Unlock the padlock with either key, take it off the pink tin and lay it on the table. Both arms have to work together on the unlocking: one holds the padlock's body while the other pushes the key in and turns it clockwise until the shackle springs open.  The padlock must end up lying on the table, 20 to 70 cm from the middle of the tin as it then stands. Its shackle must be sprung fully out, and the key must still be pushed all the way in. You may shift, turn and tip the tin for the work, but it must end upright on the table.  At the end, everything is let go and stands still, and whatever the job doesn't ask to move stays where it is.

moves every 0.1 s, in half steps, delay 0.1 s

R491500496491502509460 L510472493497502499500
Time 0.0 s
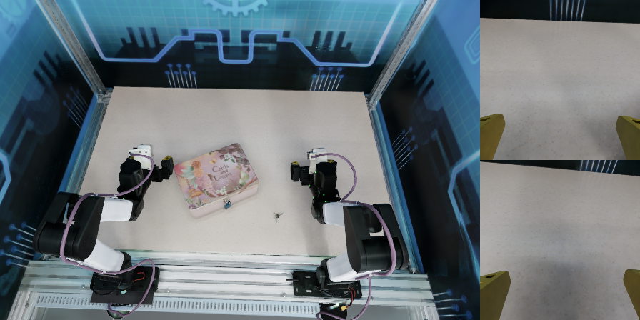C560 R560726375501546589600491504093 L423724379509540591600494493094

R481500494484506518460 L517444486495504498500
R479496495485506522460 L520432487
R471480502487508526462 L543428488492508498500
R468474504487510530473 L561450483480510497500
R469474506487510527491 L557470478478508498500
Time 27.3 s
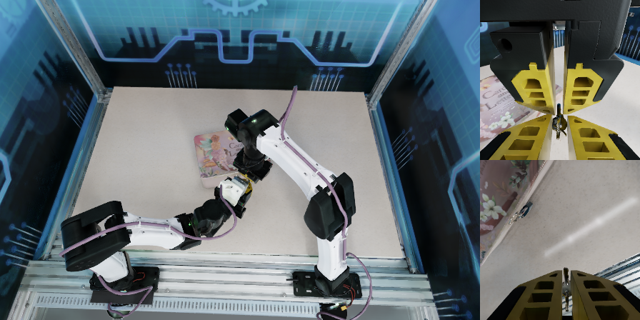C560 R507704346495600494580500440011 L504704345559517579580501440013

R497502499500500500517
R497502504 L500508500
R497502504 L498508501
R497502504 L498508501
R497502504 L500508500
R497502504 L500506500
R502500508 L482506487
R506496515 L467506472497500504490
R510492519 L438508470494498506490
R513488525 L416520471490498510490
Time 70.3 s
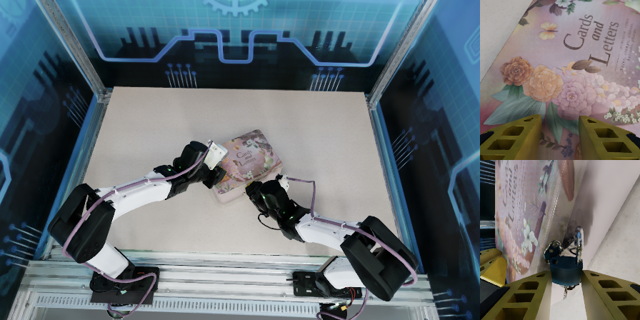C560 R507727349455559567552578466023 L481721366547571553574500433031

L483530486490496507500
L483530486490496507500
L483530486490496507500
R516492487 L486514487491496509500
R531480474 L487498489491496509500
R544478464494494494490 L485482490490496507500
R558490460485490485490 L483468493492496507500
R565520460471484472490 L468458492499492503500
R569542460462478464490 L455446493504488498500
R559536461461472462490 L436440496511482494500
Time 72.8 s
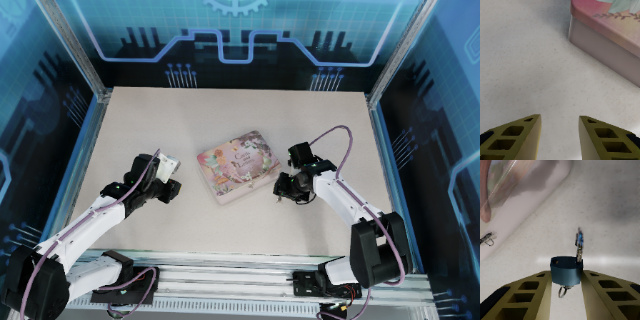C560 R533727345472595512595529487023 L444719351528580553589498455031

R572524461451470460490 L520420553537500484500
R576522456451470460490 L519432551534500486500
R576520456450470459490 L516442546528500489500
R576522452455476463490 L514452538525500491500
R575522450458482468490 L510462531519500492500
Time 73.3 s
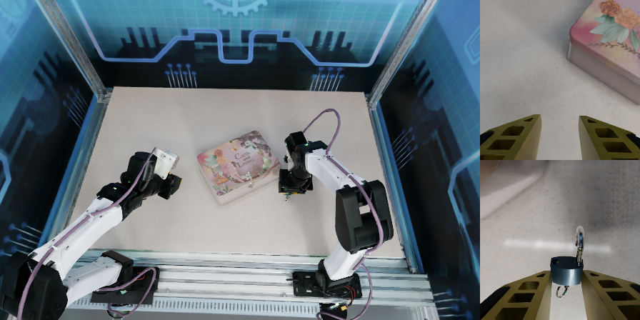C560 R540733348488599496599512501023 L445713354531573560589499455031

R576524447463490474490 L507474521513500495500
R574524451469496480490 L505484513508500498500
R566522453472500486490 L503494505
R560524451473500487490
R547520447474502489490
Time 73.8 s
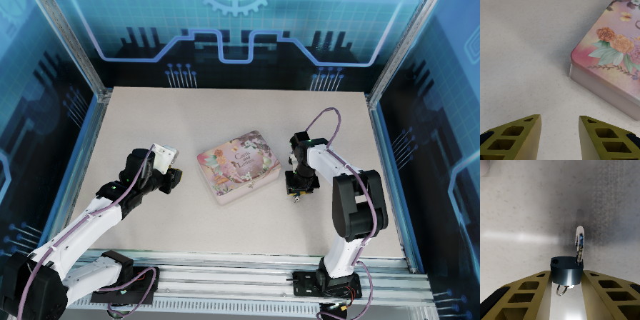C560 R548737349497599490600504507023 L446709358533568566589500455031

R544520442474502489490 L501504497
R541518441472502490490 L501504497
R539516442472502490490 L499504498
R539516442472504490490 L499504498
R538516441472504490490 L499504498
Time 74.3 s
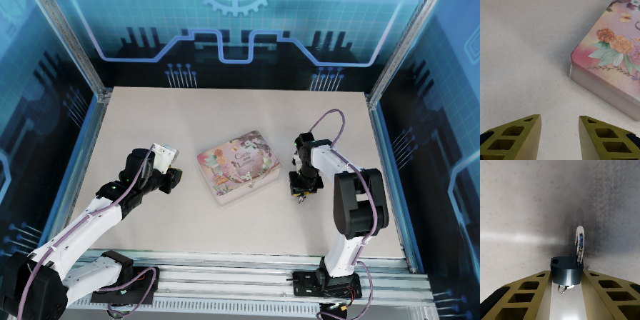C560 R552740350497600491600503508023 L446709358533568566589500455031

R539516438472504490490 L499504498
R540518440472504490490 L499504498
R544520438472504490490 L499504498
R541522437472504490490 L499504498
R535520435472504490490 L499504498
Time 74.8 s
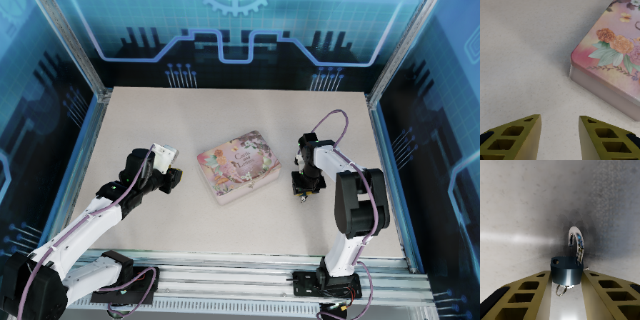C560 R554740350498600491600503508023 L446709358533568566589500455031

R528516435470504491490
R525512437471504493490
R524510439471504493490
R524510439471504493490
R524508439473504492490
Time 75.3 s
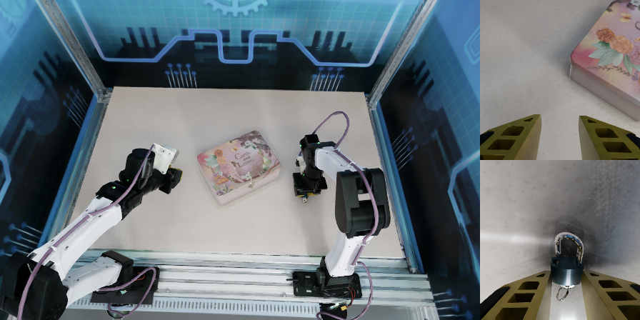C560 R555742350498600491600503508023 L446709358533568566589500455031

R522508440473504492490
R522508440473504492490
R522508440473504492490
R520508441473502492490
R520508441473502492490
R520508441473502492490
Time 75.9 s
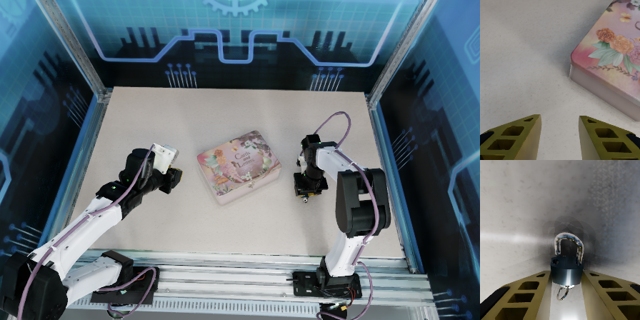C560 R556742349497600490600504507023 L446709358533568566589500455031

R519508442473502492490
R519508442475502491490
R519508442475502491490
R519508442475502491490
R519508442475502491490
R519508442475502491490
R519508442475502491490
R500500500500500500490
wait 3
R500502496493500499490
R500502496488500499490
R501502497486500499490
R501504497481500499490
R501504497486500499490
R501504497490500499490
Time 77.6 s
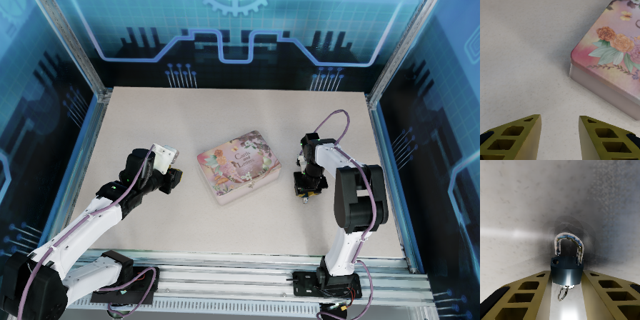C560 R556742350498599484600503507023 L446709358533568565589500455031

R501504497493500499490
R501504497
R501504497
R500504496
R501504497
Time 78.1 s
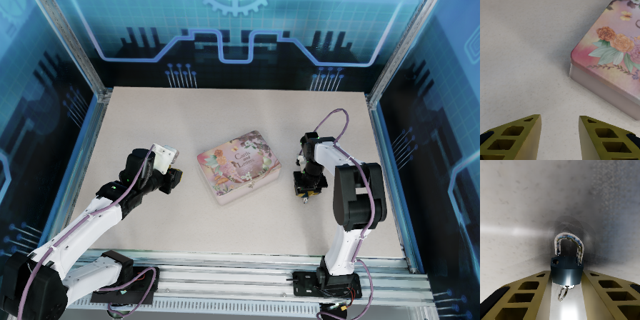C560 R556742350498599484600503507023 L446709358533568565589500455031

R501504497
R500504496
R500504496
R501504497
R500504496
R500504496
R500504496
R500504496
R500504496497500499514
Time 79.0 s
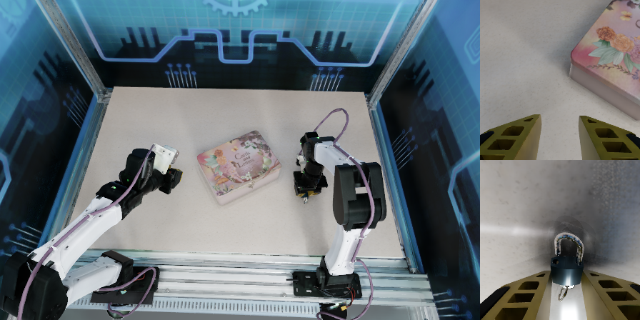C560 R556742350498599483600503507023 L446709358533568565589500455031

R500504496
R500502496496500500496
R500494496498500501489
R498492496498500501495
R497492495
